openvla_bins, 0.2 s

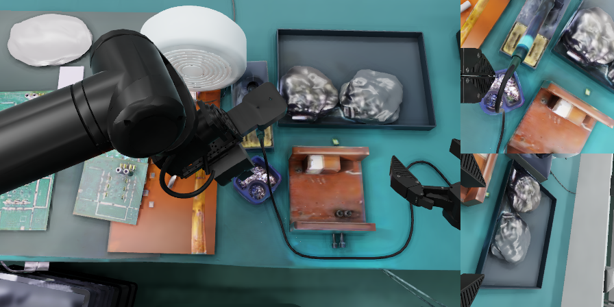R 329 -10 665, -23 -57 79, 96 -26 9, 108. L 22 21 686, 22 15 96, 50 83 -24, 1. Camera 753, 1 -28 -96

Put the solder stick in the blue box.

128 128 128 128 128 128 255 130 129 131 128 128 128 0
